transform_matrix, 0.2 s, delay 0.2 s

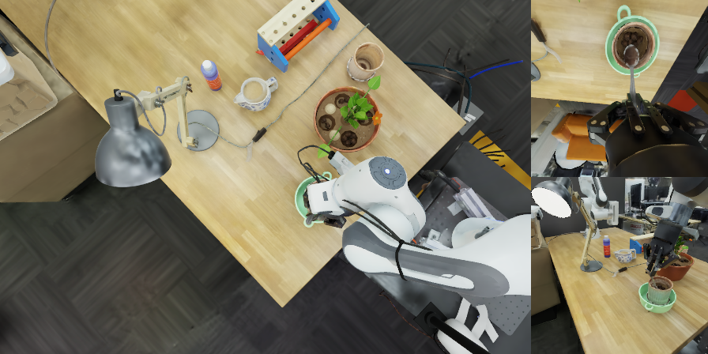R 457 269 185, 4 36 -93, -100 2 -3, 17. Camera 578 331 1051, 6 -7 -100, -77 -64 0
matrix: -0.005 -0.999 0.036 0.457 -0.931 0.018 0.364 0.269 -0.365 -0.032 -0.931 0.185; gripper: 0.017

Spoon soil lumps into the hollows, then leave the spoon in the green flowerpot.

matrix: -0.029 -1.000 0.008 0.461 -0.967 0.030 0.253 0.271 -0.253 0.000 -0.968 0.166; gripper: 0.000
